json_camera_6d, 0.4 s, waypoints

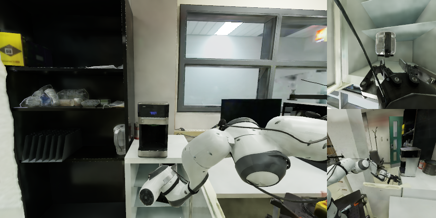R -9 431 878, 19 17 97, -98 -3 20, 56. Camera 443, 1 -99 -14
{"arm": {"position": [-0.009, 0.431, 0.878], "rotation": [-0.059, 0.985, -0.165, -0.979, -0.025, 0.201], "gripper": 0.056}}

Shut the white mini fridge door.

{"arm": {"position": [-0.007, 0.401, 0.793], "rotation": [-0.084, 0.982, -0.169, -0.976, -0.047, 0.211], "gripper": 0.055}}
